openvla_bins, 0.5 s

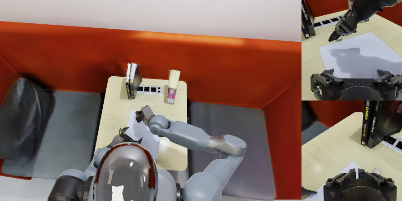R -89 74 1271, -43 -16 89, 79 -54 29, 6. L -90 192 1234, 45 -27 85, 80 55 -25, 103. Camera 1220, 2 -44 -90

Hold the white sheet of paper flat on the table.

133 124 125 122 138 141 114 128 128 128 128 128 128 255
